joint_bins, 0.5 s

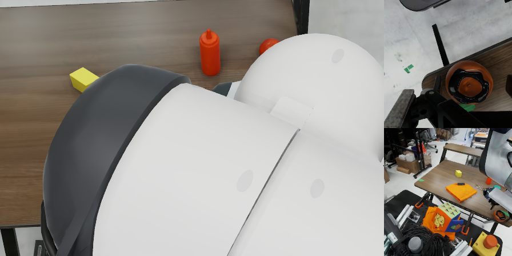R joints -33 28 4 -134 -5 162 -4, 448 -230 28, 1 1 -100, 35 94 1, 80. Camera 88 -87 930, 47 0 -88, 1 -100 0

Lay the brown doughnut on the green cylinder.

128 128 128 128 128 128 128 232
